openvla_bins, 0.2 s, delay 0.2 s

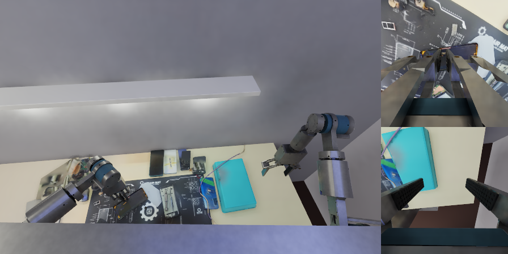R 377 215 823, 0 64 77, 100 0 0, 92. L -324 351 895, -1 63 77, 87 -38 32, 10. Base. Camera 958, 2 -64 -77

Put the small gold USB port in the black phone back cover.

128 128 128 128 128 128 252 131 131 131 128 126 126 12 128 128 128
